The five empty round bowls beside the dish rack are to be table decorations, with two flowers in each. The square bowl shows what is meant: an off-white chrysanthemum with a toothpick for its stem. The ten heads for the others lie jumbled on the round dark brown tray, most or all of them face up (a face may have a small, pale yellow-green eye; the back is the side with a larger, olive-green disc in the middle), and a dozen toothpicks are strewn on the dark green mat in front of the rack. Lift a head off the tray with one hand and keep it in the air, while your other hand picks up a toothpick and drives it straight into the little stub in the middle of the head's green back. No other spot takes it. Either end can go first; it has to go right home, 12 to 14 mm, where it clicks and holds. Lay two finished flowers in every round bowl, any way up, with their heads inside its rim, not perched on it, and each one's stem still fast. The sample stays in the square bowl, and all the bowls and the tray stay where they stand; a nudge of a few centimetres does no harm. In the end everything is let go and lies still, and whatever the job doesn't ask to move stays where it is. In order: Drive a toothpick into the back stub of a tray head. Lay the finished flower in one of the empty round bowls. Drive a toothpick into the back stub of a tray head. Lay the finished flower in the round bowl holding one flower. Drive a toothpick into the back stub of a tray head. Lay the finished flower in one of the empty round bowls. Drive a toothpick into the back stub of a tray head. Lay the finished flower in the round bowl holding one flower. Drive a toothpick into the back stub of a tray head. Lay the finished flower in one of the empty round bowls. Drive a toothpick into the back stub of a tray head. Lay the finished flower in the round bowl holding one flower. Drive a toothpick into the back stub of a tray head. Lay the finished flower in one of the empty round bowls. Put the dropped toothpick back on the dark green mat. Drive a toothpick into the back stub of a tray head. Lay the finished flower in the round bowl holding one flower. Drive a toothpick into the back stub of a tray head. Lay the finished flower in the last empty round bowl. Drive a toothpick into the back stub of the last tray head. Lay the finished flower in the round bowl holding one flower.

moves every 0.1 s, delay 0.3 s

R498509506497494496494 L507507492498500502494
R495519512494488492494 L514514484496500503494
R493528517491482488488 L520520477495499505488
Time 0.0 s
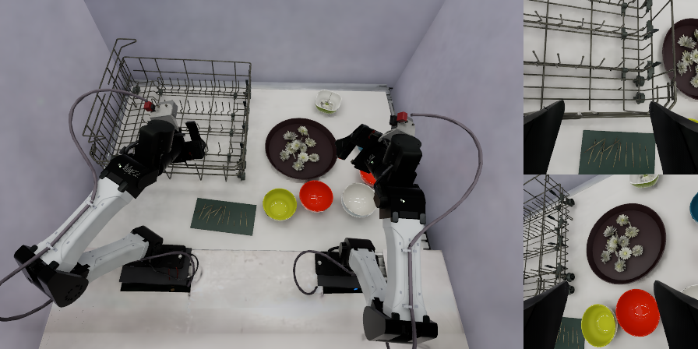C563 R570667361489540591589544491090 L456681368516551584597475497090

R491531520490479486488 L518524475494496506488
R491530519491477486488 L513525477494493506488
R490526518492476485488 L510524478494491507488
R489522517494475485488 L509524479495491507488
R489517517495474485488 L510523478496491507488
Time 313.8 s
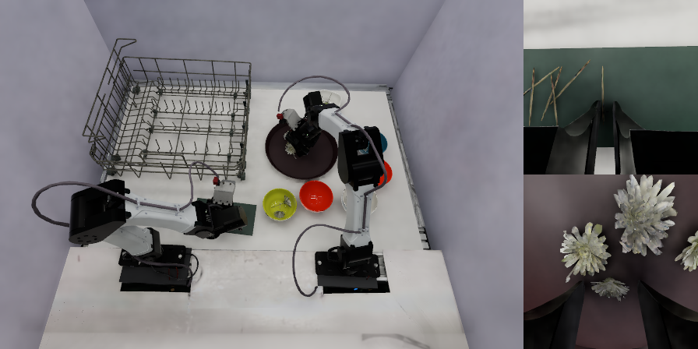C563 R548741404469593518553501585057 L479739336509575566599500487013

R500500500500500500488 L495501499
R500500499500500500488 L495502499
R500500500500500500488 L495502499
R500500499500500500488 L495502499
R500500499500500500488 L495502499
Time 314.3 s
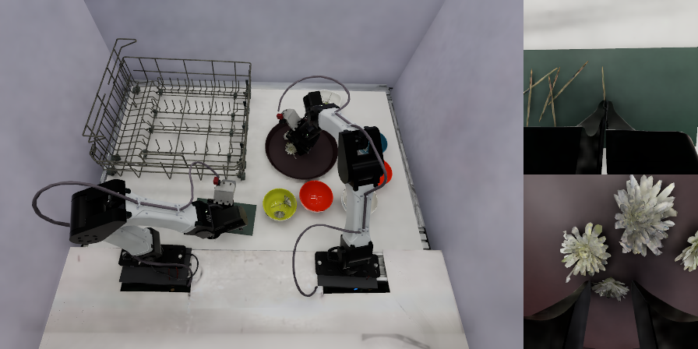C563 R548741404469593518553501585042 L480739336509574566599499487001

R500500499500500500488 L495502499
R500500499500500500488 L495502499
R501500499500500499488 L495502499
R501500499500500499488 L495502499
R501500499500500499494 L495502499
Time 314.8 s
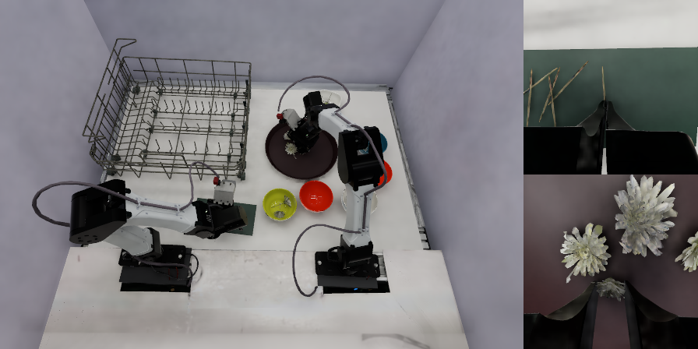C563 R548741404469593519553501585028 L480739336509574566599499487001

R501500499500500500494 L495502499
R500484498500500499494 L496490498499504502500
R498469498500499499504 L498478498499509501500
R495454496501499499500 L503471497499515498500
R491441495503498499500 L512464496499519493500
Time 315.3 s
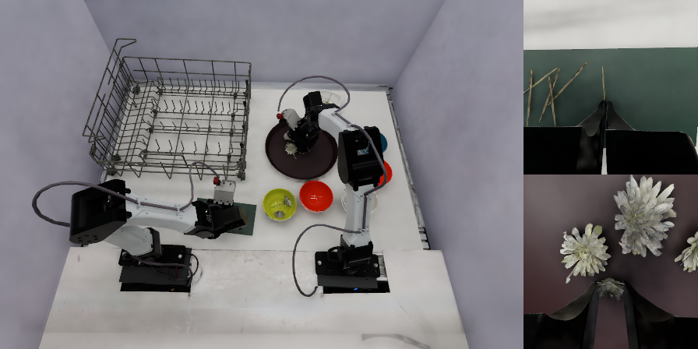C563 R548741404469593519553501585026 L480739336509574566599499487001

R487431498508498500500 L520466495499522489500
R485427497510498500500 L522472493498524489500
R490440500509499499500 L519480494498520491500
R490444498509499499500 L523479494499521489500
R490448495509499498500 L527476494500522486500
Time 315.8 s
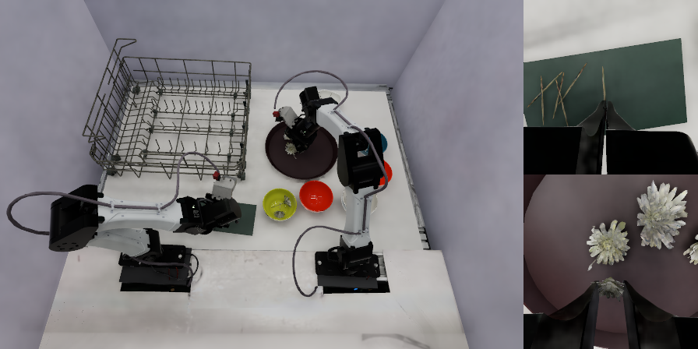C563 R544732401469594515550502587026 L480731335521575562596497471001

R494455496508499498500 L526477495500518487500
R491447494510499499500 L527471495503520485500
R490441495512499500500 L528467495505521484500
R494448497510500500500 L525469497505518485500
R491444493511499500500 L525463497508519483500
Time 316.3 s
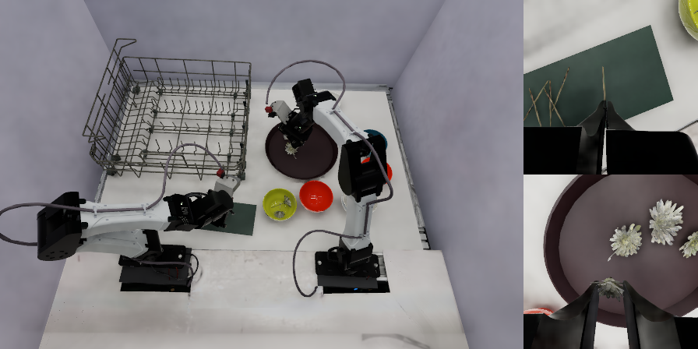C563 R538719397469593518546498589026 L483728334538576553587490452001

R491442491512499500500 L525461497511520483500
R490439484512498500500 L525457496513523481500
R489434481513498501500 L526452497515524480500
R491432480513498501500 L527449498515525479500
R494434479513499501500 L528448497516526479500
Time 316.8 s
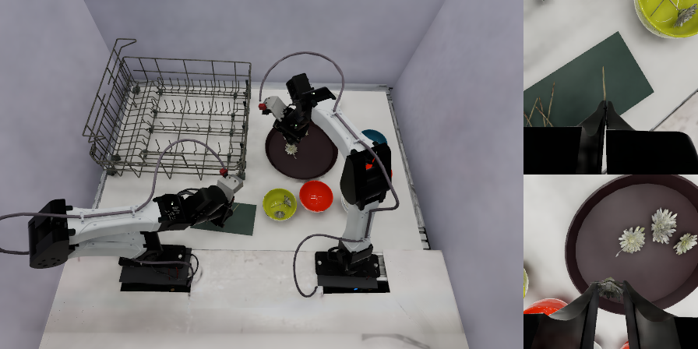C563 R532707392468592523542492591026 L487723333555568547574485435001

R496437477512499501500 L533444498515526478500
R498440474512499501500 L538439499514526477500
R500441472512499502500 L546431502512526474500
R503453481510501502500 L540438501510520477500
R504452481510501502500 L546427503510521474500
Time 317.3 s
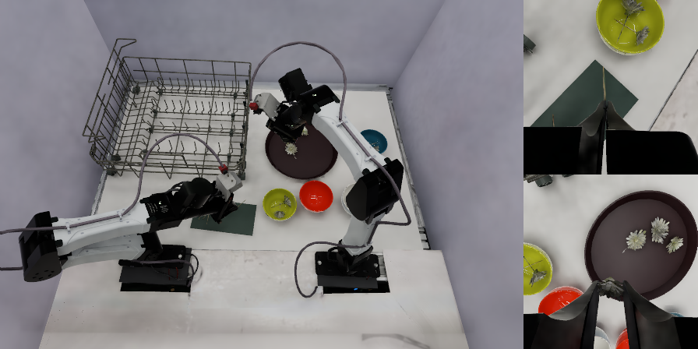C563 R526690383465589530536483592026 L492713334575553539555484418001

R506463490508502502500 L536435499509516477500
R505460484509501502500 L539429504510518475500
R506454477511500503500 L540424506511520474500
R506457481510500503500 L534431505510517477500
R507451478512500505500 L533427506513519475500
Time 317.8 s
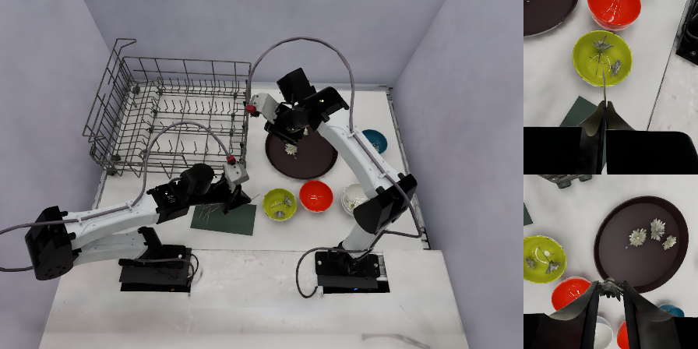C563 R524679374463587534532478592026 L502703336588540526536480409001

R510450476512501505500 L531425504515521474500
R511451470511500505500 L531424508517524474500
R512448465512499505500 L530422510519525474500
R516448465512499506500 L523426509522527474500
R519451465512500506500 L518430506524527475500
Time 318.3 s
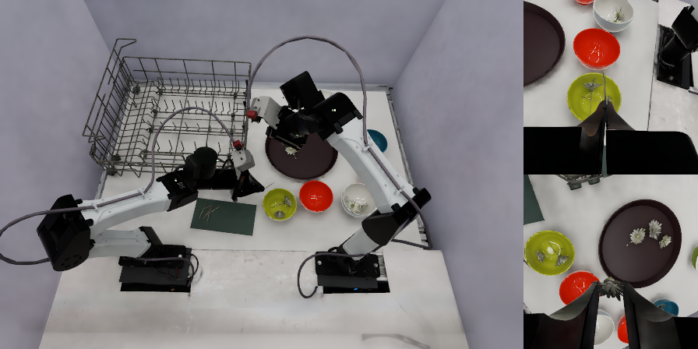C563 R524670366460584537530473592026 L511693340595526515521479405001

R518463476509501504500 L511442500521522480500
R516469480509501504500 L507447499522522482500
R514474483509501504500 L504450501524523483500
R508482489510500504500 L501455508526524483500
R505488494511500505500 L498463511527524485500
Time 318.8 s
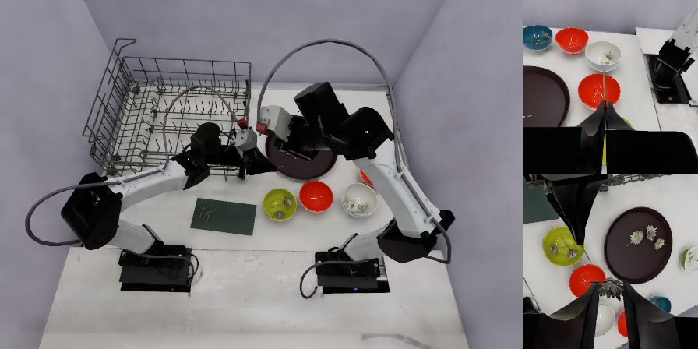C563 R527656351452577542525466591026 L520680349600505494495490401001

R504492501509501504500 L496469502523520488500
R498494510509502504500 L496470496521517489500
R494493515509502505500 L496472492518514491500
R493496516509501504500 L497473495517512492500
R494494514510501504500 L497477498515510493500
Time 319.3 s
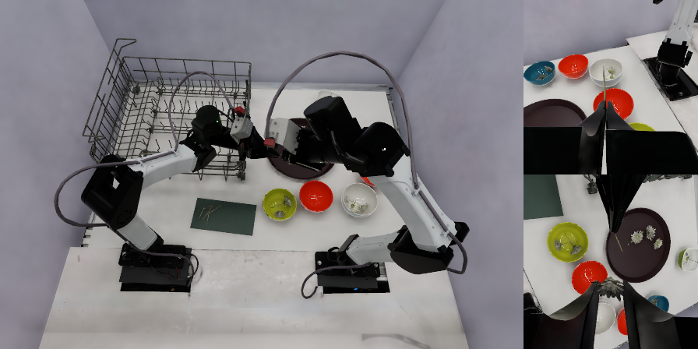C563 R529655345450574544523462590026 L520674357597496475475509403000

R495489514510501505500 L497479499513509494500
R496488513510501505500 L497481499512508494500
R496488513510500505500 L497481500512508494500
R496489513510500505500 L498480500511507495500
R498487511509501504500 L498480498509506495500
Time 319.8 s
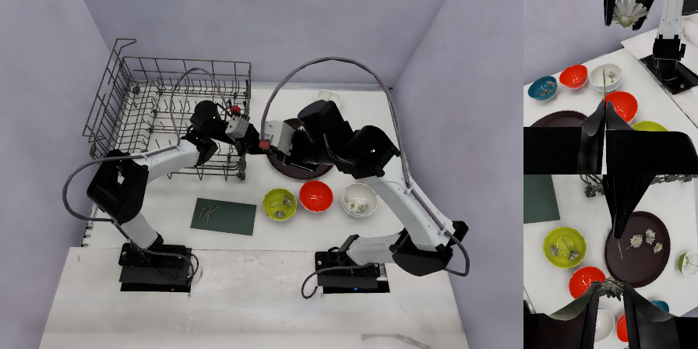C563 R527659347449574545522461589026 L519672357593494465466521408000

R499485510508501504500 L499480496507505496500
R500483509508502504500 L499482495506504496500
R501484508507502504500 L499483495505503497500
R501484508507502504500 L500483496504503498500
R501485508507502504500 L500485496504502498500
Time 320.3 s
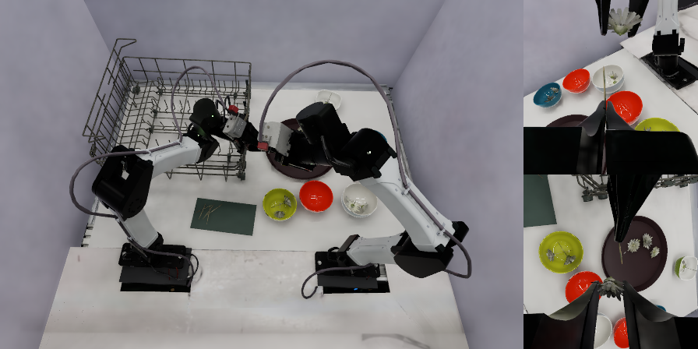C563 R526660349448572546522459589026 L519672358592494460463528411000

R502486507507501503500 L500488497
R502488505505501502500 L499494496
R501493503503501501500 L499496496
R500496502 L499496497
R500497502 L499496497
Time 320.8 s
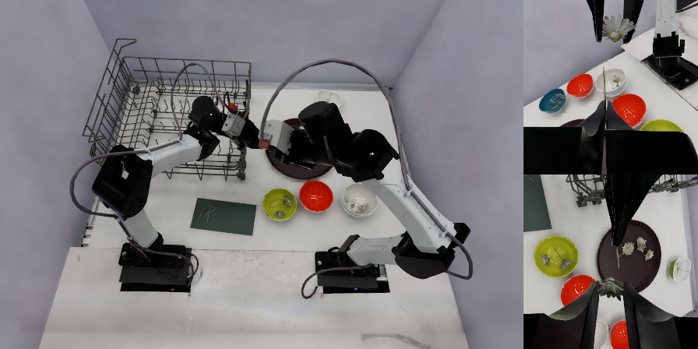C563 R525658350446569549523456587026 L519669358590494458462532413000

R500497501 L499496498
R499498501 L499498499
hold
L501502501
R499502500 L501502500
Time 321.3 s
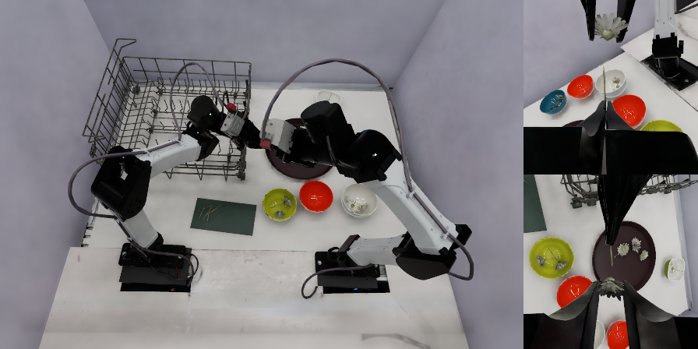C563 R526656350446567551524454586026 L519667358590494458462533414000

R499502500 L501502501
hold
hold
hold
hold
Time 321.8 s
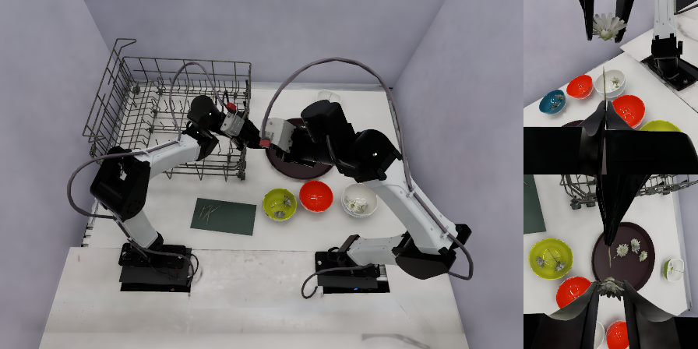C563 R525656351446567551524454585026 L518667358590494458462532414000

hold
R501501500494504503500
R501502500488509506500
R501502500483513508500
R500505497479515509500
R500507494477515510500
R500507492476515510500
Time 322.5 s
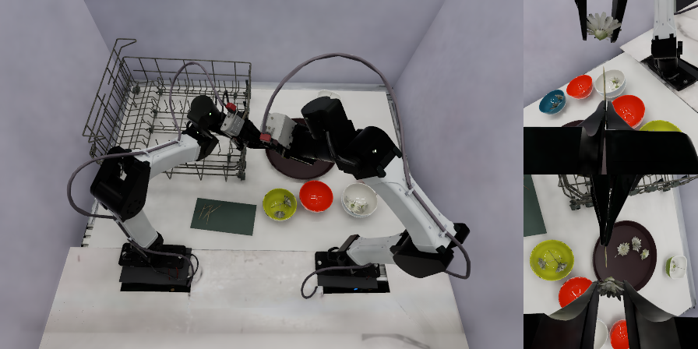C563 R526655352447567552530458586026 L518667358590494458462532414000

R501507491476515511500
R500506491476515511500
R499506491476515511500
R499506491475515511500
R498506491475515511500
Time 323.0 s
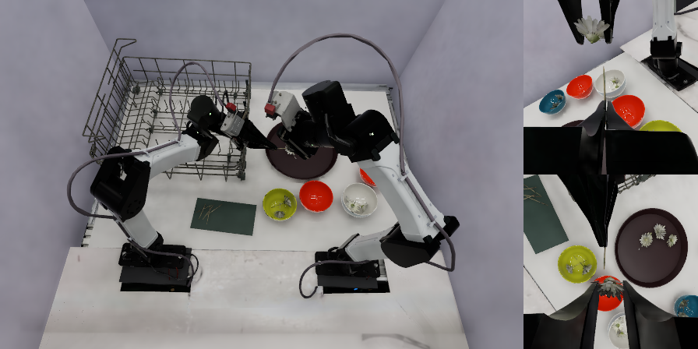C563 R526655354449572547551481584026 L518667358590494458462532414000

R498506490475515511500
R497506490475514512500
R497505490475514512500
R496505491475514512500
R495505491476514512500
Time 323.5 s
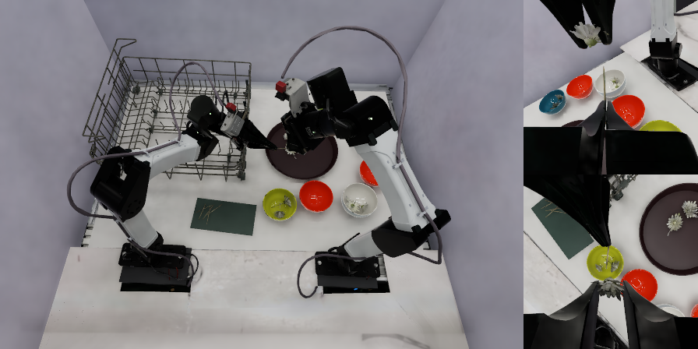C563 R527656355448576539568508573026 L518667358590494458462532414000

R494505491476514512500
R495505491476515512500
R495505492475515512500
R495505493475515512500
R495505492480510509500
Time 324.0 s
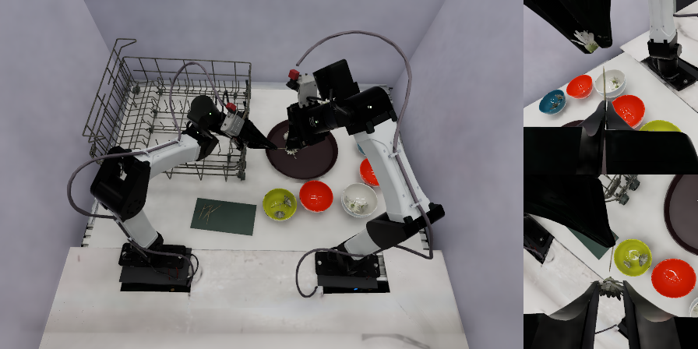C563 R527658355445577532578533554026 L518667358590494458462532413000

R495505491485505506500
R496505489490501503500
R497505490492500502500
R498505491493499501500
R498505491493499501500
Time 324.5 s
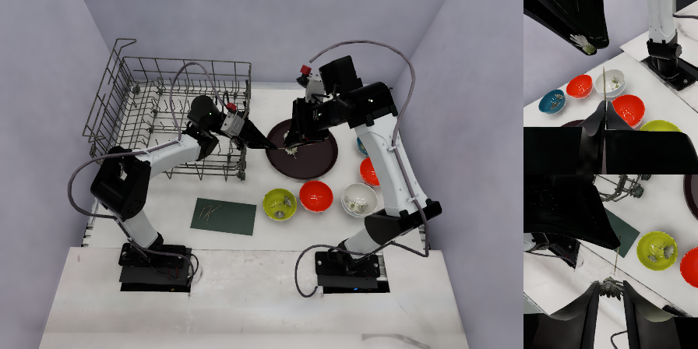C563 R526658356442577527580549534026 L519668358590494458462532413000

R499505492494499501500
R499505495496499500500
R500504497
R500503499
hold
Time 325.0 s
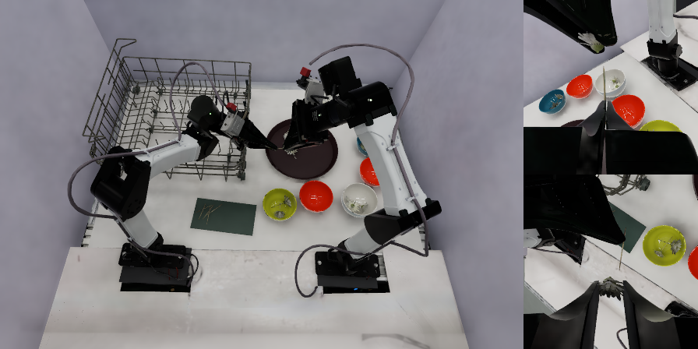C563 R525658354440577523579552532026 L519668358590494458462532413000

hold
hold
hold
hold
R502502500503501500500
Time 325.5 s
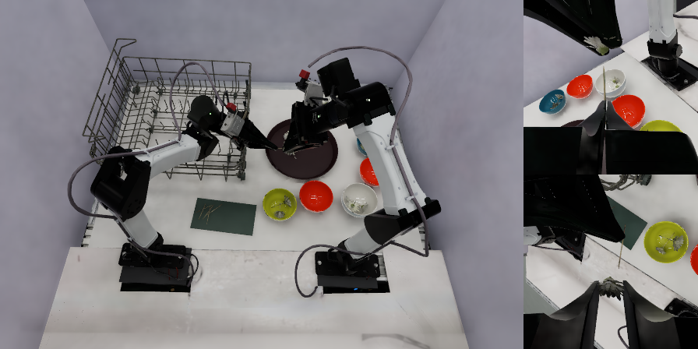C563 R525659353440577521579553531026 L519668358590494458462532413000

R504504500505503500500
R504503500506504501500
R504494501508503501500
R502489504508503502500
R502490505507502501500
R502492505506502501500
R502492504506502500500
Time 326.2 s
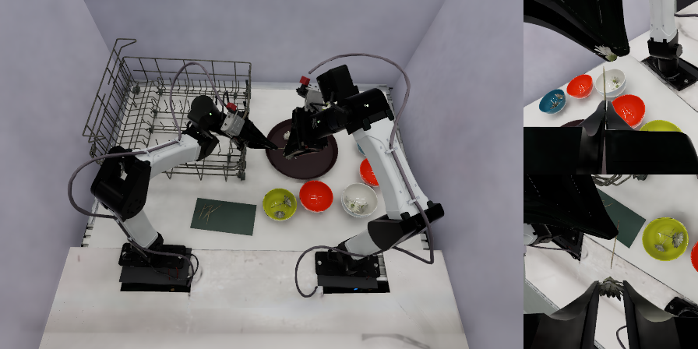C563 R526663352441578521580553529026 L519668358590494458462532413000

R502493503505502500500
R502494502504501500500
R501495501
R500497501
R499498501
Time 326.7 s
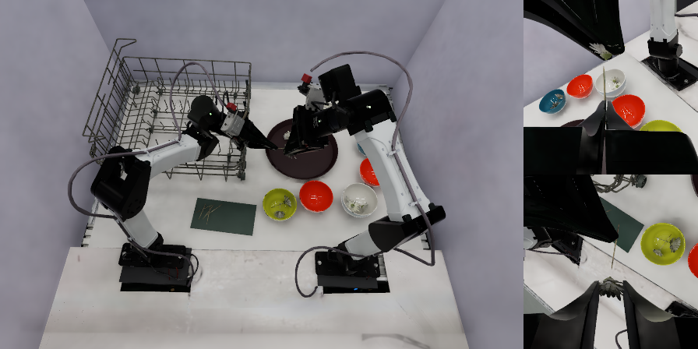C563 R526661353441577525580552530026 L519668358590494458462532413000

R500498501
R500498500
hold
hold
hold
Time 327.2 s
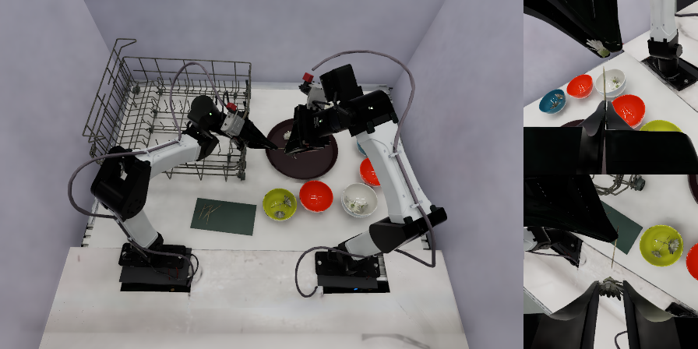C563 R527661353441577526580551530026 L519668358590494458462532413000

R499500500
R498500500
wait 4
R498503501
R498505502498500500500
R497507504
R497509504497500499500
R497511505496500499500
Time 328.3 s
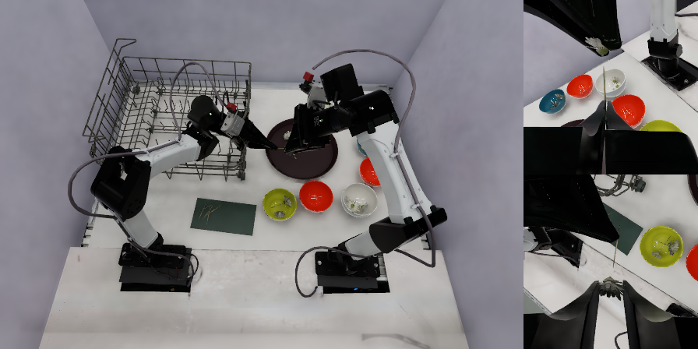C563 R527660353441576527580551531026 L519668358590494458462532413000

R497513505495500498500
R497514505494500498500
R497513505495500498500
R496513505495500498500
R496513506495500498500
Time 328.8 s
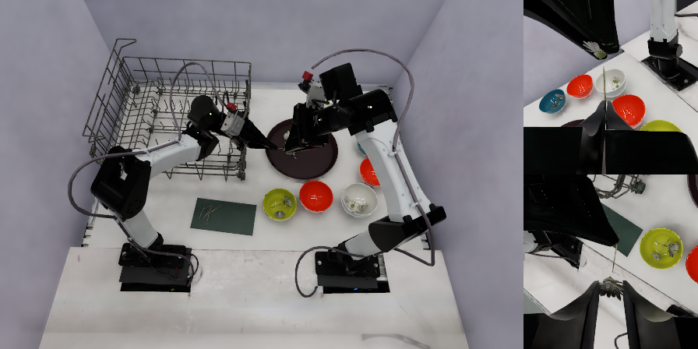C563 R526661354441576527580551530026 L519668358590494458462532413000

R496511505496500498500
R497509504497500499500
R498506502
R498505501
R499505501
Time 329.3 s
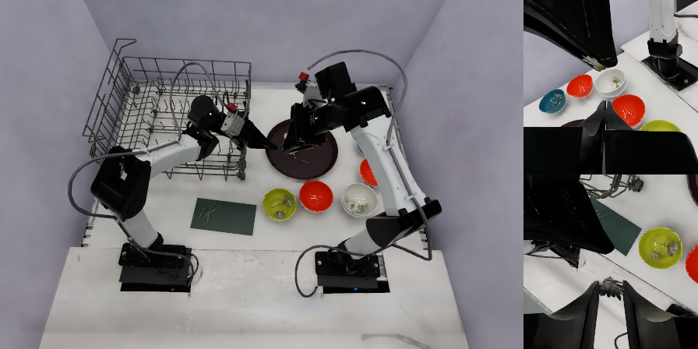C563 R525663356442578524581551529026 L519668358590494458462532413000

R499506501
R499506500
R499506500
R499506500
R499505500
R499504500
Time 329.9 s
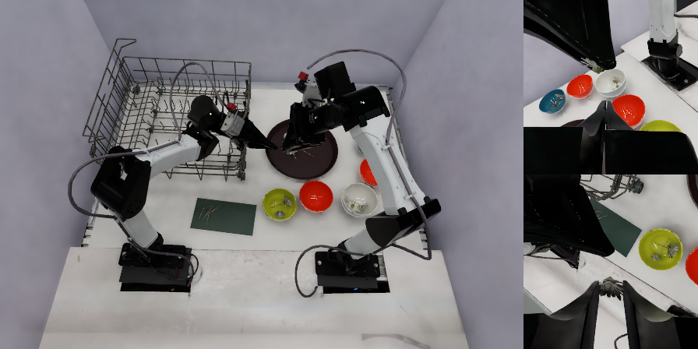C563 R525663357442578524581551529026 L519668358590494458462532413000

R500502499
hold
hold
hold
hold
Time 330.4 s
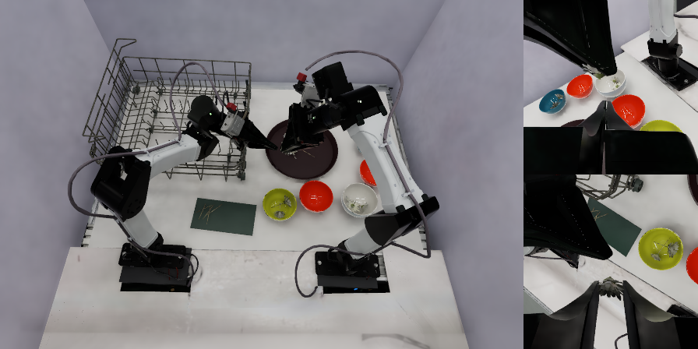C563 R525665357443579523581551528026 L519668358590494458462532413000

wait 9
L498499495493495502514
L496498492487490504513
L501499482481484505512
L507504474477482507500
L511514471475480509500
L509525476473478512500
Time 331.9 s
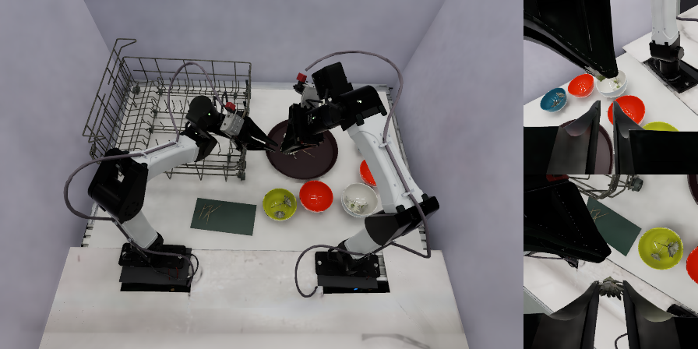C563 R525665357443579523581551528026 L518667358592493460464531412012

L501536485473476515500
L495541489474475517500
L489547490476475518500
L484552489478475519500
L479557489480476519500
